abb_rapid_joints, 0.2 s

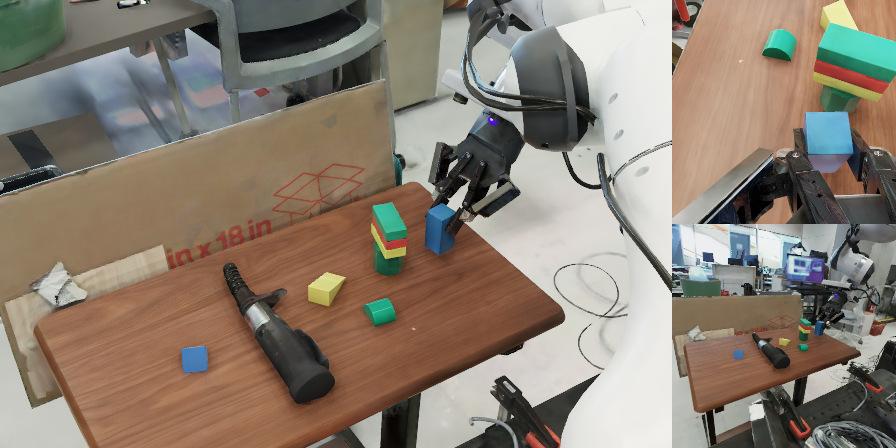R joints -22 60 -14 -65 42 88 34, 606 -194 64, -14 70 -70, 98 20 0, 29. Camera -187 406 839, 69 -38 -62, -48 -88 0
MoveAbsJ [-22.1,60.1,-13.6,-64.9,41.9,87.7,33.5], vmax, fine, tool0;
g_MoveTo 29.1;

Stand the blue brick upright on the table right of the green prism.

MoveAbsJ [-22.5,62.4,-13.2,-63.1,41.9,88.4,33.2], vmax, fine, tool0;
g_MoveTo 0.0;
